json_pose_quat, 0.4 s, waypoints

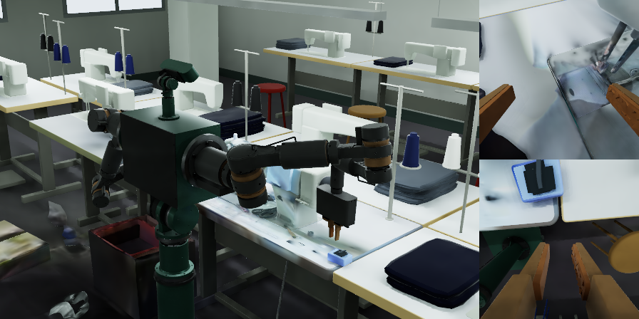R 329 -432 130, 1 0 -100, -9 -100 0, 17. L 497 386 52, 78 -26 -56, -36 -93 -6, 72. Camera -1000 -1555 982, 61 72 -33, 77 -64 0
{"right": {"position": [0.329, -0.432, 0.130], "rotation": [0.001, -0.999, 0.044, -0.003], "gripper": 0.017}, "left": {"position": [0.497, 0.386, 0.052], "rotation": [0.061, 0.867, -0.173, 0.464], "gripper": 0.072}}

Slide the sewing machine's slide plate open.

{"right": {"position": [0.328, -0.433, 0.130], "rotation": [0.000, -0.999, 0.052, -0.002]}, "left": {"position": [0.485, 0.362, 0.036], "rotation": [0.094, 0.867, -0.185, 0.454]}}
